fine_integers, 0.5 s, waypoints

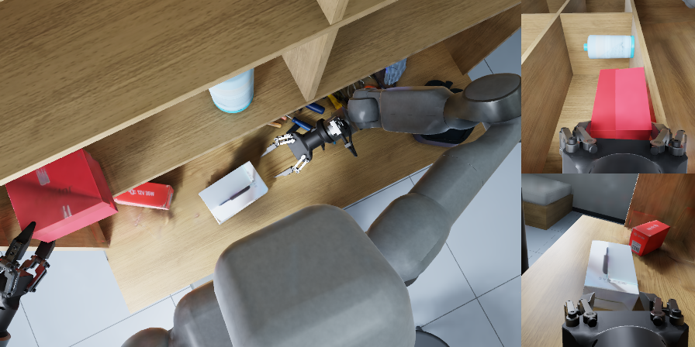R 295 -142 82, -3 88 -47, 96 15 23, 67. L 284 281 581, 63 -78 0, 0 1 -100, 80. Camera 100 -18 1326, 15 -7 -99, -44 -90 0
29538,-14207,8216,-13458,-18092,-10581,6714,28411,28119,58065,-6442,18347,-18243,8003

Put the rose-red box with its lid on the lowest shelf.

29558,-14220,8192,-13486,-18084,-10571,6634,28466,28285,56919,-6479,18291,-18279,6043
